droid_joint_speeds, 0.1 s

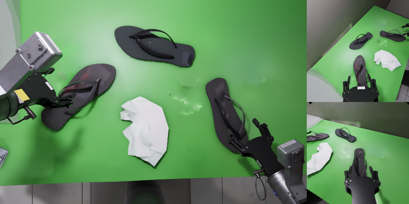R joints -59 18 16 -118 9 8 22, 240 -270 83, 72 27 -63, 35 -94 0, 70. L joints -26 72 54 -118 -50 47 -13, 357 199 151, 28 -36 -89, -79 -61 0, 69. Camera 302 32 689, 2 -9 -100, -1 -100 9

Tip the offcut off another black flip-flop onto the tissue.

[0.02, 0.00, -0.01, -0.02, 0.00, 0.02, -0.01, 0.01, 0.00, 0.00, 0.00, 0.00, 0.00, 0.00, 0.01, 0.00]
